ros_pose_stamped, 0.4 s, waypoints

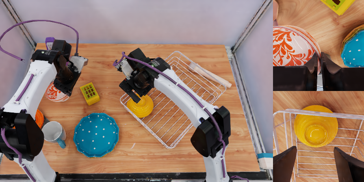R 372 -17 147, 25 26 -93, 77 -64 2, 70. L 372 281 147, 18 -3 -98, -41 -91 -5, 5. Camera -14 13 891, 47 -2 -88, 0 -100 2
right_pose: {position: {x: 0.3716, y: -0.0165, z: 0.1468}, orientation: {x: -0.889, y: -0.419, z: -0.172, w: 0.067}}
right_gripper: {position: 0.0697}
left_pose: {position: {x: 0.3722, y: 0.2811, z: 0.1469}, orientation: {x: -0.973, y: 0.213, z: -0.093, w: 0.005}}
left_gripper: {position: 0.0052}

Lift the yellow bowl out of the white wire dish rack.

right_pose: {position: {x: 0.3715, y: -0.0166, z: 0.1468}, orientation: {x: -0.889, y: -0.419, z: -0.172, w: 0.067}}
right_gripper: {position: 0.0700}
left_pose: {position: {x: 0.3602, y: 0.2730, z: 0.1482}, orientation: {x: -0.980, y: 0.176, z: -0.087, w: 0.022}}
left_gripper: {position: 0.0000}
